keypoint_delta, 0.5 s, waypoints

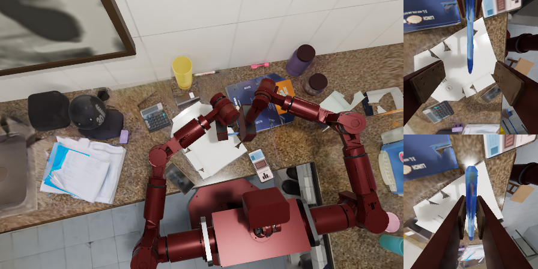R 174 1165 273, -14 98 -17, 8 -16 -98, 10. L 90 1130 272, 12 98 -16, 8 -17 -98, 63. Camera 1345, 0 98 22, 100 0 0

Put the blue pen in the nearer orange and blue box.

R518455509499499489497502510 L495447508499500505500499496
